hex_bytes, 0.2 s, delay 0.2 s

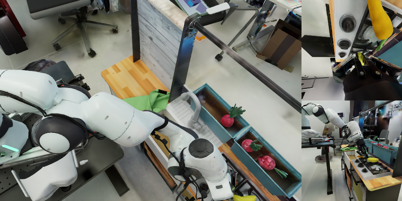R 304 893 94, 47 83 -28, 62 -9 78, 14. Camera 970, -1 87 50, 100 1 0

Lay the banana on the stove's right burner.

8267F882D7D77BD81BFFE
